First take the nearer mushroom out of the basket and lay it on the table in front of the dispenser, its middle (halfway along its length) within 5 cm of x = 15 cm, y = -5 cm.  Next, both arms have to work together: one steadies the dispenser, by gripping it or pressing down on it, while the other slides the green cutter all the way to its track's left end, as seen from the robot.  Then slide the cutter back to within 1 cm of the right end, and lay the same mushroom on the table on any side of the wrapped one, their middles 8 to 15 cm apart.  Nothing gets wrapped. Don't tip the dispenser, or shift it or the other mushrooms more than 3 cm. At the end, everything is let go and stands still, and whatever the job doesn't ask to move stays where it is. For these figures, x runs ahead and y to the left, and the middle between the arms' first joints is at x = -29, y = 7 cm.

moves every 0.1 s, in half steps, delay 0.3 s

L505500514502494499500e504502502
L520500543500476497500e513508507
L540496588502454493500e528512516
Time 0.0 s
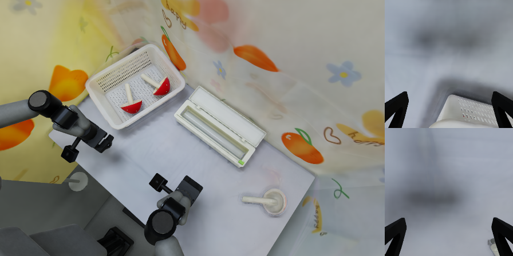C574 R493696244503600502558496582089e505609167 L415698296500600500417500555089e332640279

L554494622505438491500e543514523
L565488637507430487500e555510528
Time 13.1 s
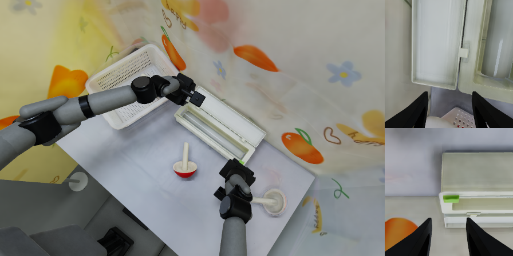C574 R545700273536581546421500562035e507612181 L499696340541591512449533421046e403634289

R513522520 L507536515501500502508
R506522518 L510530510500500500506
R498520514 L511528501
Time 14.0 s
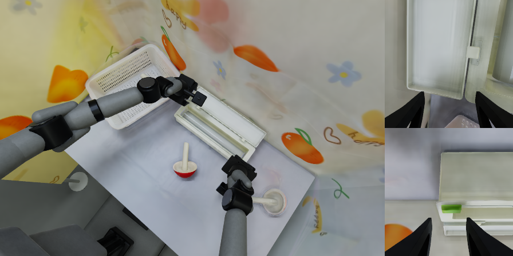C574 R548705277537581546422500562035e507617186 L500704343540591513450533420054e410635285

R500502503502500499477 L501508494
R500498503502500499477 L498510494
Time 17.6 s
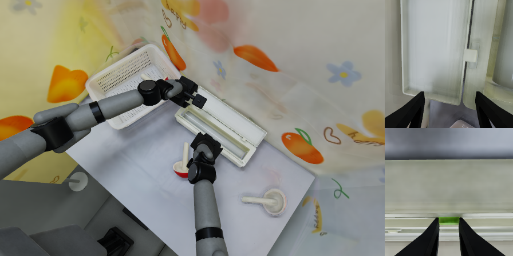C574 R519708300536580547421500561020e504624200 L501706343541590514449535421054e410636285

R441500545 L496510495
R441498548 L496510495
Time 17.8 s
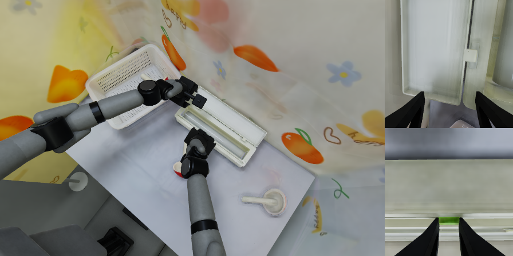C574 R514708304536580547421500561020e504625202 L501706343541590514449535421054e410636285

R441498548 L496510495
R443500547 L496510495
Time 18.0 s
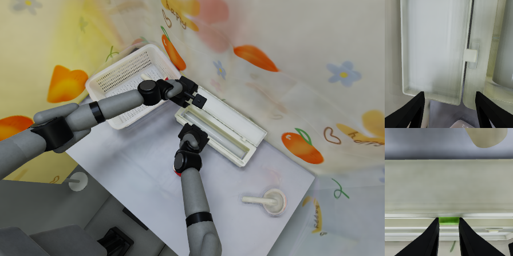C574 R509708308536580547421500561020e502627206 L501706343541590514449535421054e410636285

R447500543 L496510495
R466498528 L496510495
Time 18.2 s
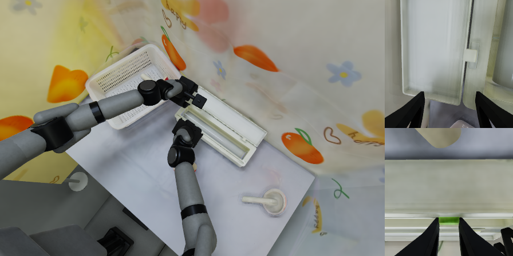C574 R503708312536580547421500561020e500628210 L501706343542590514449535421054e410636285

R476498524 L496510495
R476498521 L496510495
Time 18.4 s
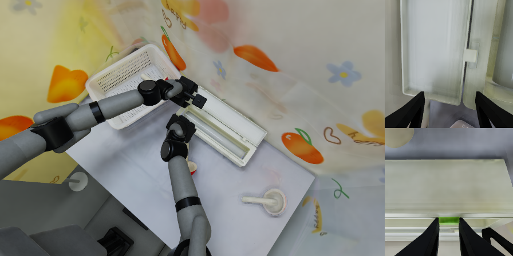C574 R497708317536580547421500561020e498630213 L501706343542590514449535421054e410636285

R474498522 L496510495
R482500519500502500504 L496510495
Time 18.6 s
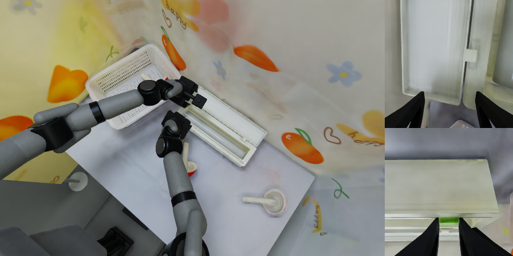C574 R494708319536580547421500561020e497631216 L501706343542590514449535421054e410636285

R490498513 L496510495
R492498509500502500490 L496510495
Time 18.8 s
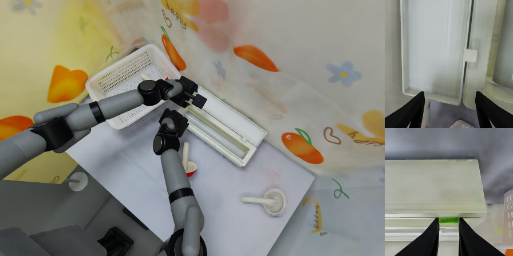C574 R491708321536581547421500561020e496632218 L501706343542590514450535421054e410636285

R493500508 L496510495
R493500510500502500504 L495510496
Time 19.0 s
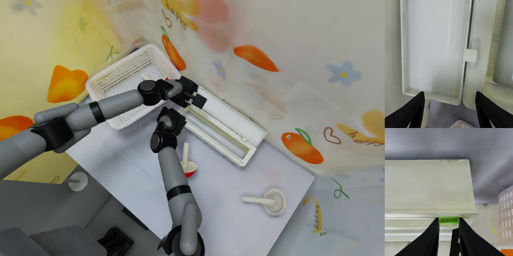C574 R489708323535581547421499561020e494632219 L501706343542590514450535421054e410636285

R493498510 L495510496
R493500510 L496510495
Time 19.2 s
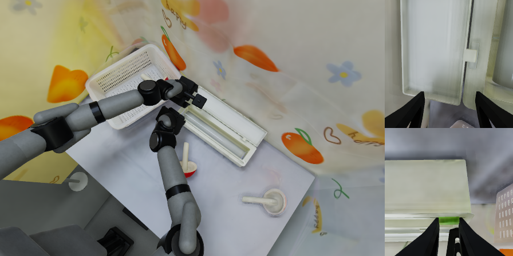C574 R488708324535581547421499561020e494633220 L501706343542590514450535421054e410636285

R490500510 L495510494
R489500509 L495510494
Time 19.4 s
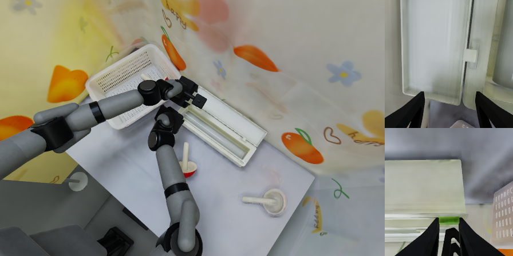C574 R488708324535581547421499561020e493633221 L501706343542590514450536421054e410636285

R490500507 L495510494
R492500506 L495510494
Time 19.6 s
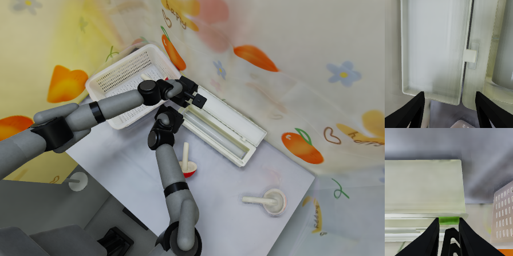C574 R488708325536581547421499561020e493633221 L501706343542590514450536421054e410636285

R491500505 L497510492
R492500503 L497510492
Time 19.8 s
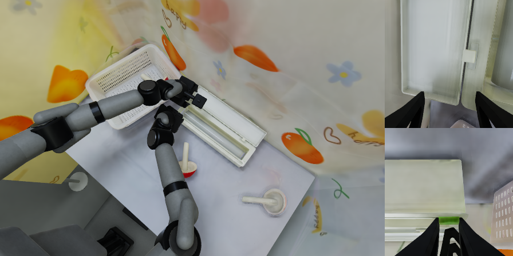C574 R487708325536581547421500562020e493633222 L501706343542590514450536421054e410636285

R492500503 L495510494
R495500504 L495510494
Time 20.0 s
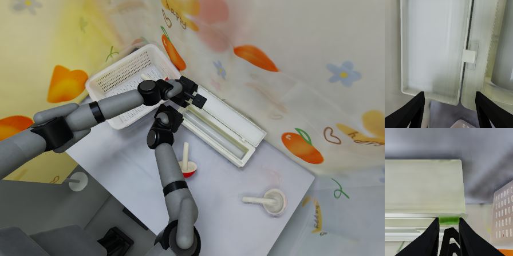C574 R487708325537581547421500562020e493633222 L501706343542590514450536421054e410636285

R492500503 L495510494
R492500503 L495510494
R492500503 L495510494
R492500503 L496510495
R492500503 L496510495
R494500505 L496510495
R492500503498500501490 L493510498
R508500491 L492510496
R526500478500500500504 L492510496
R545500463 L495510494
R562502452 L496510495
